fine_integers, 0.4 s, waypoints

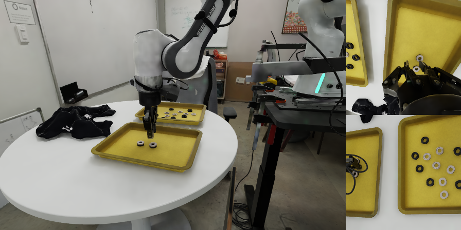R 616 305 44, 1 -3 -100, -12 99 -3, 38. Camera 403 872 342, 21 -91 -36, -97 -22 -1
61579,30543,4369,-1859,31241,-418,3834

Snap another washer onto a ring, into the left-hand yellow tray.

58907,13522,8859,3647,31225,-89,3825
